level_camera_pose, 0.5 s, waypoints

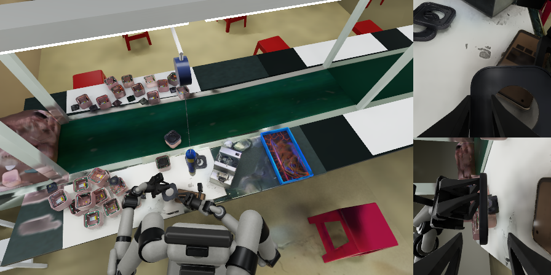R -132 1225 361, -90 19 40, 20 98 -3, 47. L -198 1227 420, 79 56 25, 35 -9 -93, 20. Camera 1304, 1 86 51, 100 -2 0
R467806340410519540520598497047 L450807355579556525535491407020

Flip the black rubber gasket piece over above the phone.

R464806342411519541519598498048 L450807355579556525535491407008
